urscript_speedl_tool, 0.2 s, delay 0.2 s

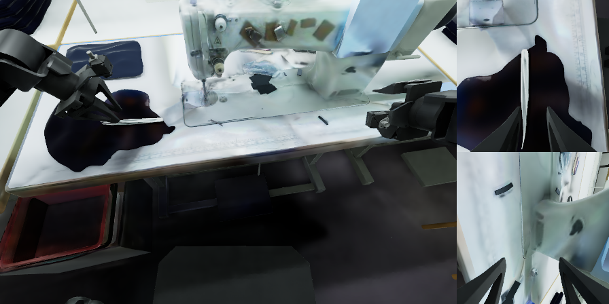R 331 337 315, -20 62 76, -11 -79 61, 59. L -256 355 305, 49 87 6, 12 0 -99, 30. Base. Camera 420, 0 87 50, 100 0 0

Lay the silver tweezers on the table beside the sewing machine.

speedl(in_tool([0.000, 0.000, 0.000, 0.00, 0.00, 0.00]), a=5) # right
rq_move(104) # right
speedl(in_tool([0.000, 0.000, 0.000, 0.00, 0.00, 0.00]), a=5) # left
rq_move(180) # left
set_base([0.002, 0.000, 0.00])
